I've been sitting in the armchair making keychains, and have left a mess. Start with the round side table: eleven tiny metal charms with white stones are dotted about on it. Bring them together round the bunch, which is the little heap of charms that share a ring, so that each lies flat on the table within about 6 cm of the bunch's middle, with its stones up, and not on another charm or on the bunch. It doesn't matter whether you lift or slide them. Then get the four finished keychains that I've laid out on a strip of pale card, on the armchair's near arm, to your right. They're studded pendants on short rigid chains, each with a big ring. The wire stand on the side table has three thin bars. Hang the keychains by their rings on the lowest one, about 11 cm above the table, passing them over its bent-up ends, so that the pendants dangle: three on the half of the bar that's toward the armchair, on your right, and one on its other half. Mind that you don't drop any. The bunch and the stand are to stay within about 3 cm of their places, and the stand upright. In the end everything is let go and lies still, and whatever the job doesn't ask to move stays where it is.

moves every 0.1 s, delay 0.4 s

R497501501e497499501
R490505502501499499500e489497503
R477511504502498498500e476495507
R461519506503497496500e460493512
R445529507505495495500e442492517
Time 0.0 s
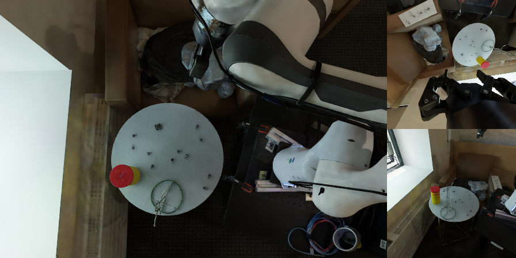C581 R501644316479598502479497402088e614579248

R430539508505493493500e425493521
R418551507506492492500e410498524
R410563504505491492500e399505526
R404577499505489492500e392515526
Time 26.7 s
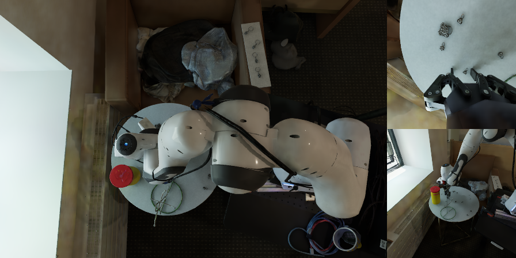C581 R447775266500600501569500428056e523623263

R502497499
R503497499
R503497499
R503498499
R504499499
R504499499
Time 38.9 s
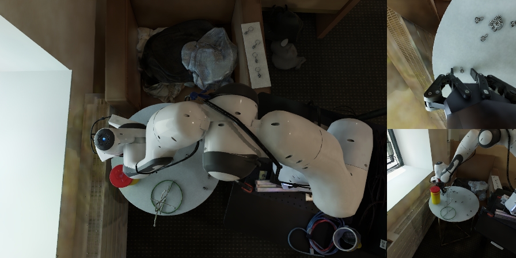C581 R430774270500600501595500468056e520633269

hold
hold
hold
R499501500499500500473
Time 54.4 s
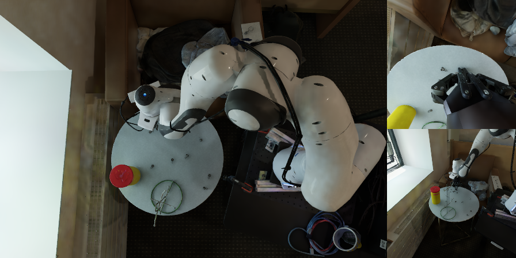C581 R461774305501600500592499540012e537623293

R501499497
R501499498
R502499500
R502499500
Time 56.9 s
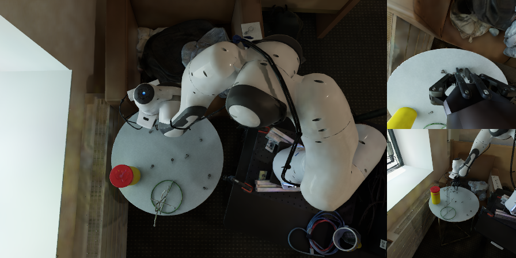C581 R461773306501600501593499538025e538622293

R514497450498512501530
R515499453498513501516
R515499456499513501507
R514498457499513501500
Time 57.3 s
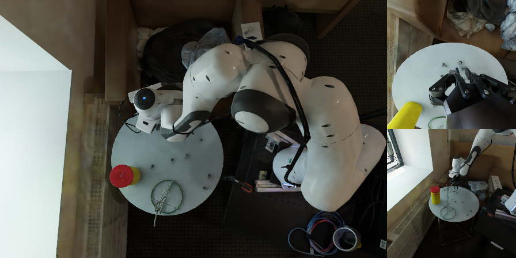C581 R463768298501600502596499529039e538617289

R513497457499513500500
R512497456499513500500
R512497456499513500500
R512497456499513501500
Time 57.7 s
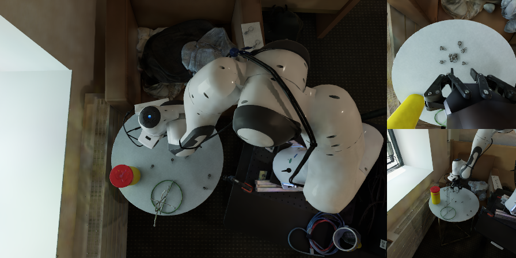C581 R468768283501600501598499517056e537613282

R511498459499513501500
R510498463499512501500
R508498470499510501500
R505502478499509500500
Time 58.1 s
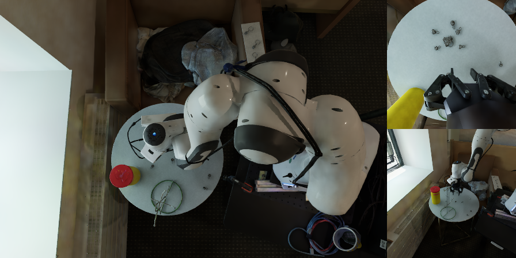C581 R472768270501600501600499505056e535610275

R503506485499508500500
R500509489499507500500
R499510492499506501500
R497512494498504501500
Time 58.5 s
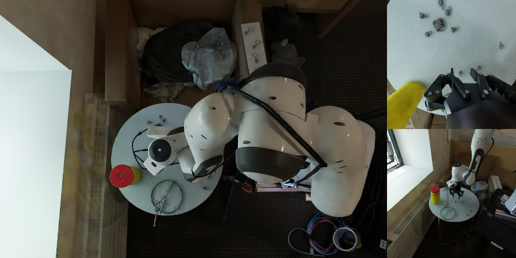C581 R476768260501600501600499495056e534608268

R496514495498503501500
R496515496
R495517496
R495518496
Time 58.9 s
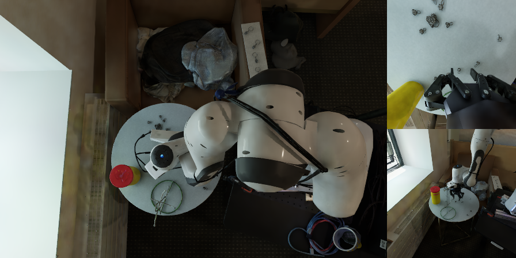C581 R477769257501600502600500490056e533608265

R494517496
R493514496
R492512496
R491511497
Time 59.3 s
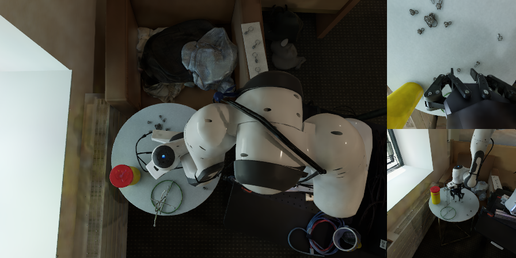C581 R477771257500600502599500490056e533608265

R491511497
R491511497
R492511497
R493509498
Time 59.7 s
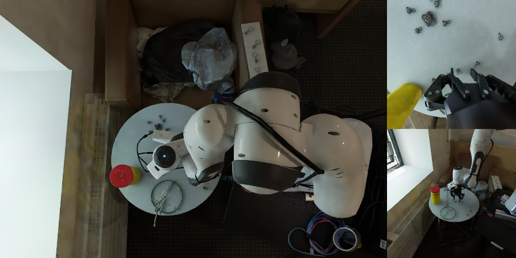C581 R478771257501600502599500490056e532609265

R495506499
R497502501
hold
R501497501
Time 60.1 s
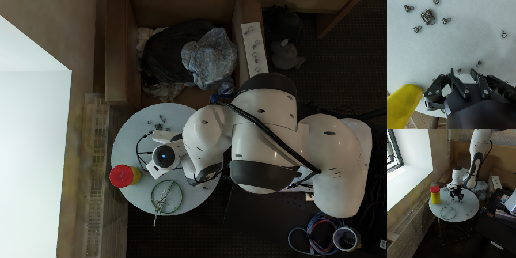C581 R476774256500600501599500487056e531611265

R502497501
R502497501
R502497501
R502497500
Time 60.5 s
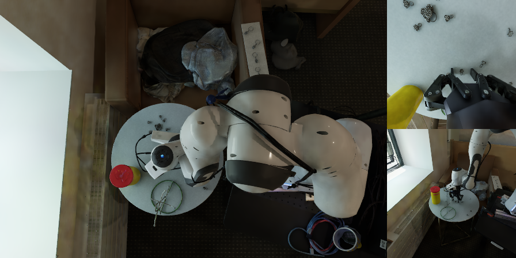C581 R475775256500600500599500488056e530613265

R502497500
R502497500
R502497500
R502497500
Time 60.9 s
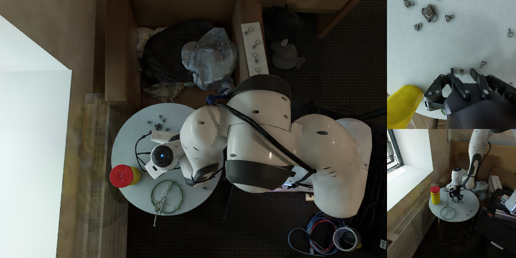C581 R475775256500600500599500489056e530612265

R502497500
R502497500
R502497500
R502498500
R502498500
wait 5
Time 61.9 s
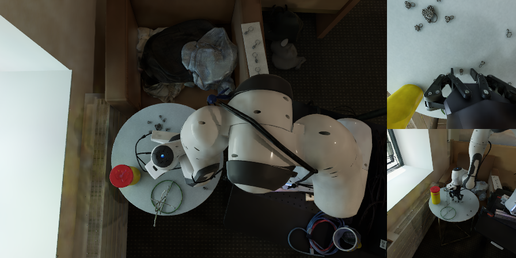C581 R476774256500600500599500489056e530612265

R500502500500500500474
R500503500500500500474
R500503500500500500460
R500502500500500500472
R500503500500500500470
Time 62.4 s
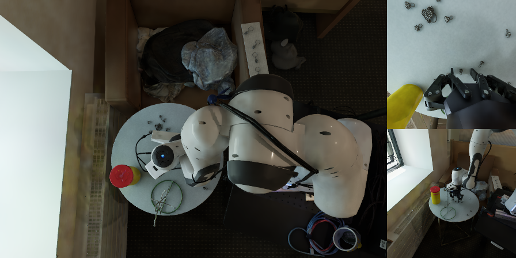C581 R476774256500600500599500489054e530612265

R500503500500500500483
R499493501500499500488
R498484502500498500488
R489481514500495500488
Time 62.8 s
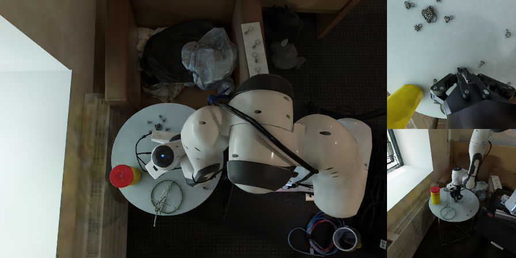C581 R476774256500600500599500489012e530612265

R482479525500493499490
R478482531500492499490
R471488536500491499490
R467494537499491500490
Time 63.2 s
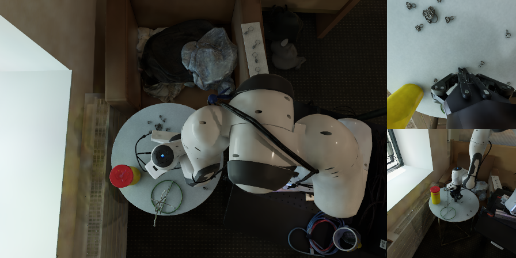C581 R475772257500600501600500490012e531611266

R467499534499491500490
R465504532499491500490
R466509529498492499490
R468511524498493499490
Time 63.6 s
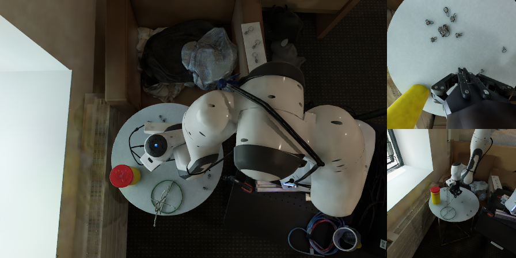C581 R470767268500600502600500499012e534609271

R470512520498494499490
R476512513498496500490
R480515508498496500490
R484516505498497500490
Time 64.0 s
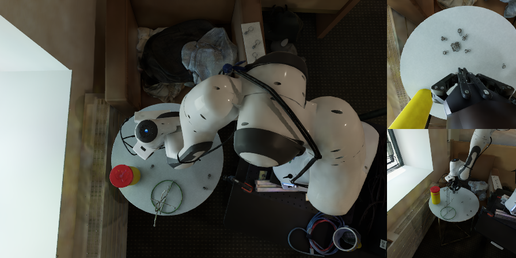C581 R463765278500600502600500508012e535611277

R485517505498497499490
R486517505498497499490
R487515504498498499490
R488515502
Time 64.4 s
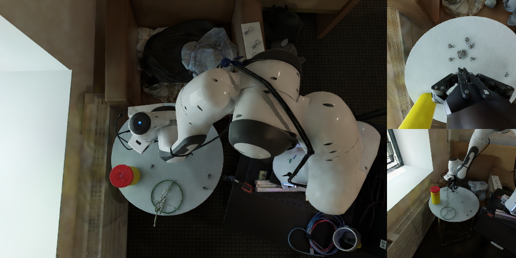C581 R458767283500600502599500512012e534614280

R490516501
R491514500
R491514500
R491513500
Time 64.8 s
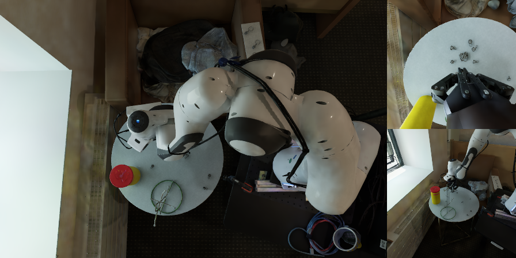C581 R457769284500600502599499514012e533617281

R491511500
R491510500
R492509501
R492508501
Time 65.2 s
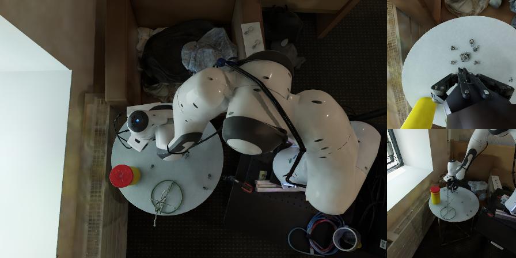C581 R457771284501600501599499514012e532619281

R493508500
R495506500
R497504500
hold
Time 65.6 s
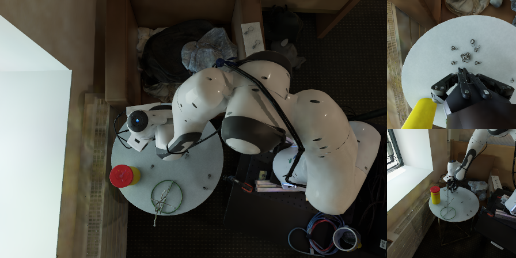C581 R456772284501600501599499514012e531620282

hold
R502498501
R502498501
R502498501
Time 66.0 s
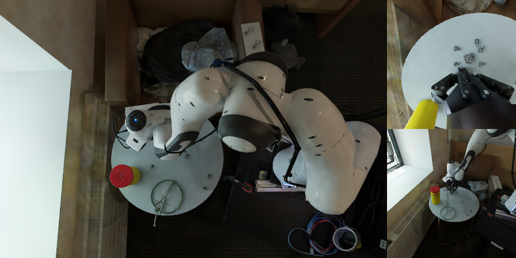C581 R454774284501600499599499514012e530622283

R502498500
R502498500
R502498500
R502498500
R502498500
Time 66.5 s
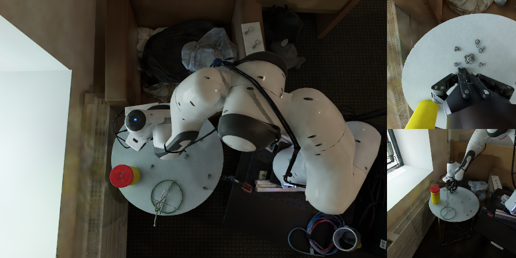C581 R454774284501600500599499515012e530622283

R502498500
R502498500
R502498500
R502498499
R502498499
R502498499
R501498500
R501498500
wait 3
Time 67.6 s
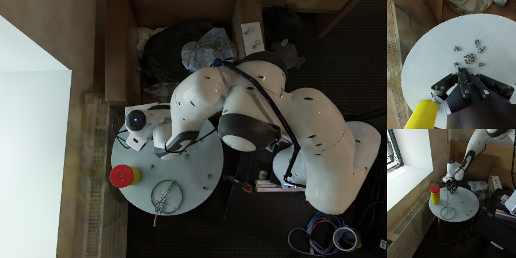C581 R455774284501600500599499515012e531622283

hold
hold
hold
R499501500500500501514
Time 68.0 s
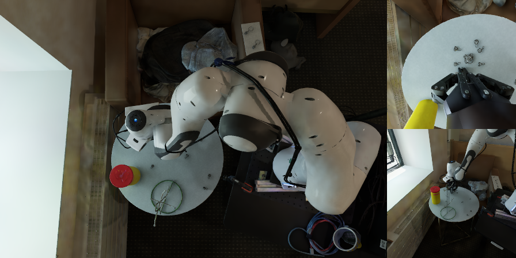C581 R455773284501600500599499515012e531622283

R499500500500500501513
R501491499500501501513
R502481499500503501500
R513478492500510501500
R524478485500516500500
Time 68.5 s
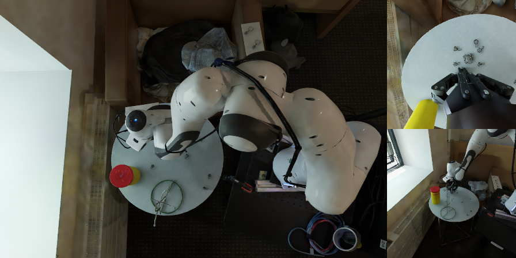C581 R455773284501600500599499514020e531621283

R535484478500520500523
R540490473499522500523
R542495472500522500530
R541497474500523500517
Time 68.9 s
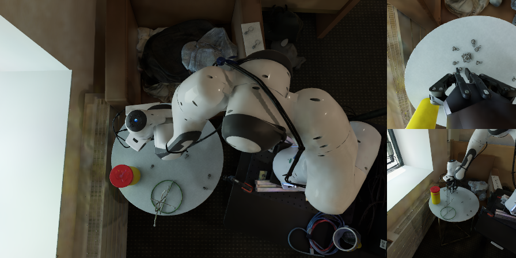C581 R457769283500600501600499507025e533618281

R540496476500523501508
R538495477500524501500
R538494478501524501500
R537494478501525501500
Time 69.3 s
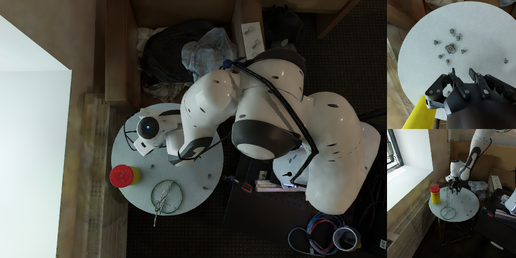C581 R469768275501600500599499486056e535611277

R534494479501524501500
R530495482501521501500
R524495487501518501500
R515501493502515501500
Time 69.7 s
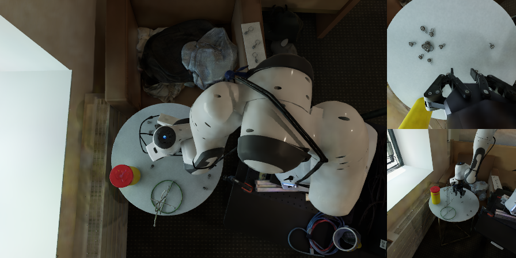C581 R482769267501600499593498463056e536606271

R507505498502513501500
R502508500502511502500
R498509501501510502500
R496511502501507502500
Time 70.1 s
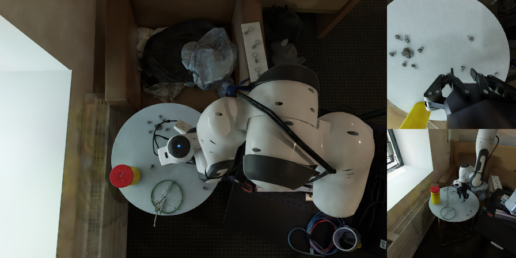C581 R492769261502600499585498447056e537604265

R494514503501505501500
R493515504501503501500
R492516504
R490517504
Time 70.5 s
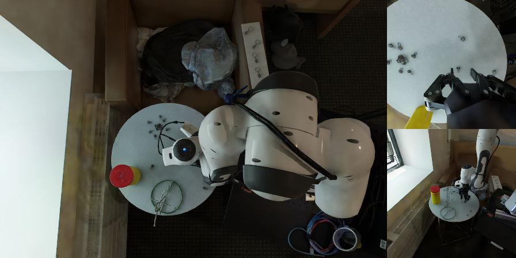C581 R494770260502600500580498440056e536604262

R489515505
R488513505
R487511505
R486509505501502502500
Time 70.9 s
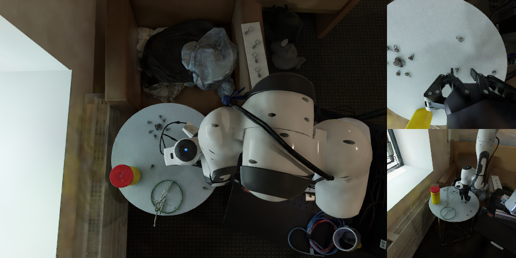C581 R495771260502600499579498439056e535605262

R486509505501502502500
R488508504
R492507503
R496505503
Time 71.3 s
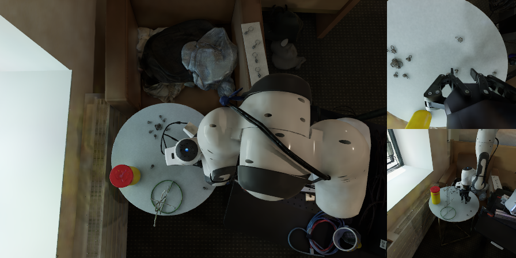C581 R495772260502600499579498439056e534606262

R499502503
R501499502
R501497501
R501496500
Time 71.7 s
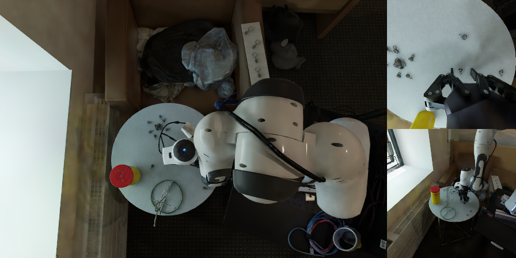C581 R492775261501600500578500437056e532608261

R502497500
R502497500
R502497500
R502497500
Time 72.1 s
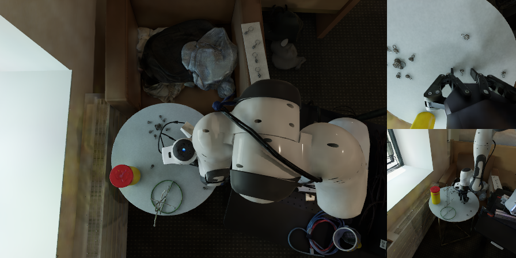C581 R492775261500600500578500438056e532609261

R502497500
R502497500
R502497500
R502497500
R502497499
R501497499
R501497498
R501498498
R501499498
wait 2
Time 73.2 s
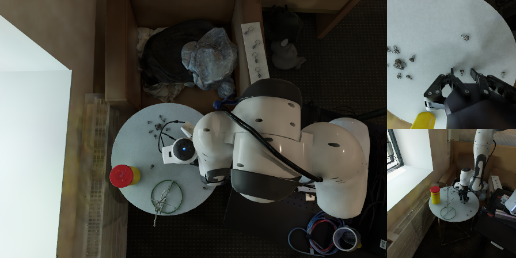C581 R492775262500600500578500438056e532608261

hold
hold
R499501500500500500474
R499501500500500500474
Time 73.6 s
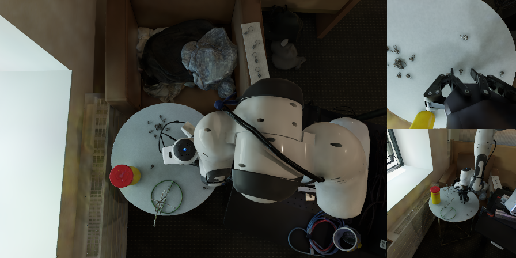C581 R492774261500600500578500438056e532608261

R499501500500500500460
R499501500500500500472
R499501500500500500470
R499501500500500500483
R498492501500502500488
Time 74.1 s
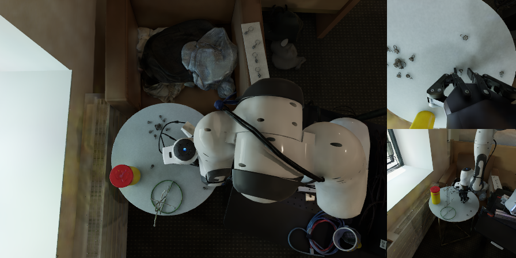C581 R492774261500600500578500438030e532608261

R497482502500504500488
R487479510500511500488
R479477517501518499490
R471483523501524499490
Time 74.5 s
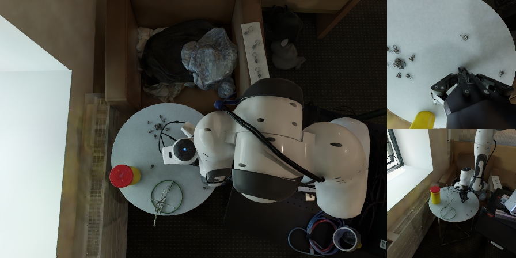C581 R492774261500600500578500438012e533607261

R465490525501526499490
R460497525500527499490
R459502524500528499490
R458505524500528499490
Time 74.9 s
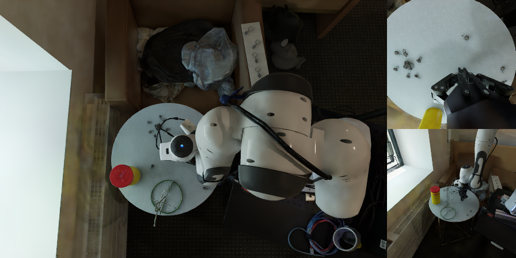C581 R488769265500600500570500429012e535605263

R457509524500528499490
R468513516500521499490
R470515516500519499490
R472516516500518498490
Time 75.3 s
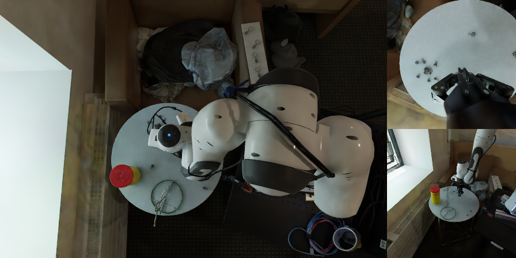C581 R478765273499600500550501413012e536604265

R473515517500518498490
R477513515500514498490
R481516512501513499490
R485519510501512499490
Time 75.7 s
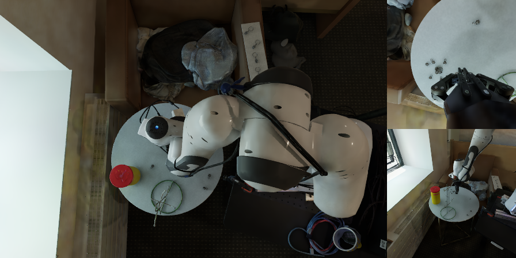C581 R470765278499600500532500405012e534607266

R487521508501512499490
R487521507501511499490
R488519506501508499490
R490519505502506499490
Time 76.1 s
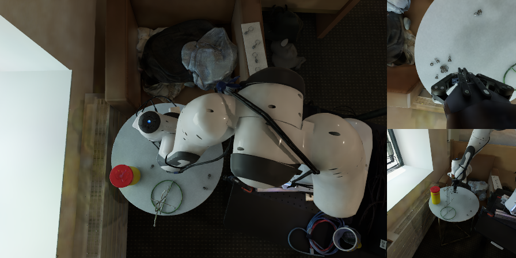C581 R465766281499600499521499402012e532610267

R492519504502504498490
R493518503502504499490
R493517503502503499490
R493516502502503499490
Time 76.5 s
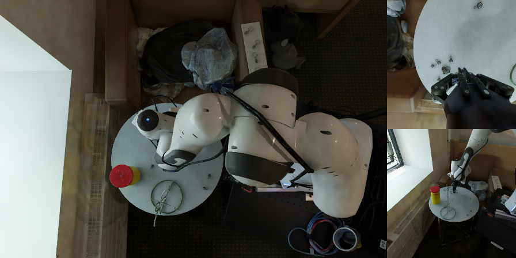C581 R463769282499600498515499401012e531612267

R493514503502503499490
R493513503502503499490
R493512502502503499490
R494511502502503499490
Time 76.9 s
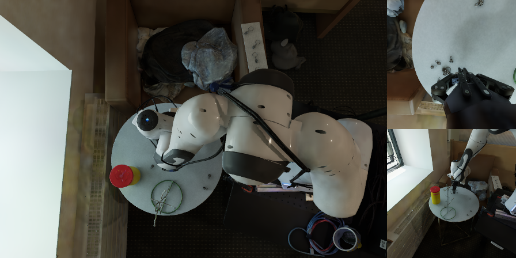C581 R463771282500600498514498401012e530614268

R494511502502503499490
R494511502502503499490
R495510502
R496508501
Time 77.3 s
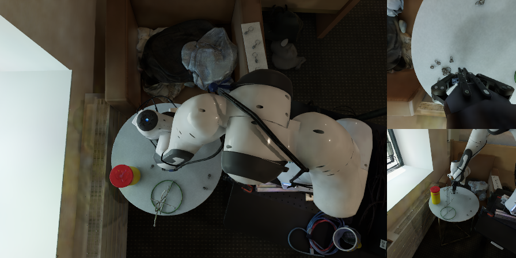C581 R463771282500600498514498401012e529615268

R498505500
hold
R501498501
R502498501
